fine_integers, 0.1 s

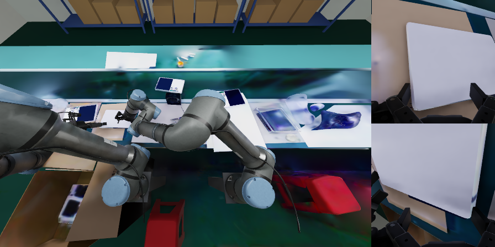R 395 455 39, -27 59 -76, -10 -81 -58, 88. L 408 629 31, 52 -42 -75, -16 -90 39, 88. Camera 67 0 771, 42 1 -91, 1 -100 -1
39549,45518,3935,-24790,127,3822,8760,40844,62916,3075,25869,-602,7844,8760

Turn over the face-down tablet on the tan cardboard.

39561,45630,4365,-24805,116,3833,8760,40880,62722,3524,25849,-578,7844,8760
